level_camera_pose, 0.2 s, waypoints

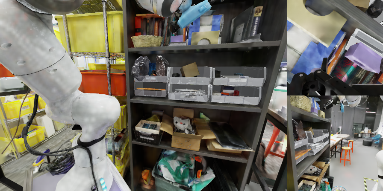R 239 -179 753, 39 43 82, -83 55 11, 88. Camera 672, 0 28 96, 100 1 0
R560455438539543582417555511088

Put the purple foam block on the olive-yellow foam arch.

R556453442534552578407532518087
